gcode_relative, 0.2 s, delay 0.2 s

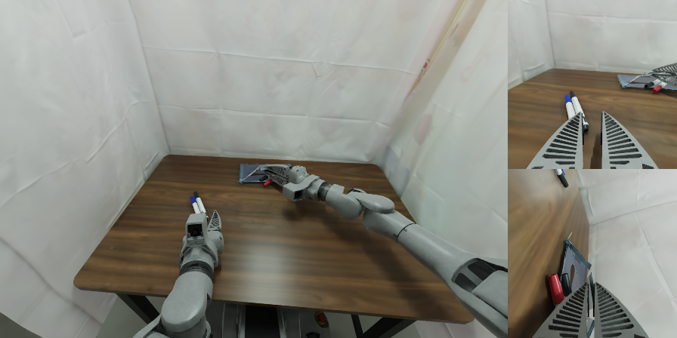R 527 -38 58, 71 69 -17, 25 -1 97, 8. L 309 165 44, 93 10 -36, 10 -99 0, 31. Base. Camera -112 24 567, 78 -1 -62, -1 -100 0

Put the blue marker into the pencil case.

T1 G91 G1 X0.0 Y0.0 Z0.0 A0.0 B0.0 C0.0 S2.3
T2 G91 G1 X-4.4 Y5.0 Z-1.7 A-0.1 B0.2 C1.4 S32.3
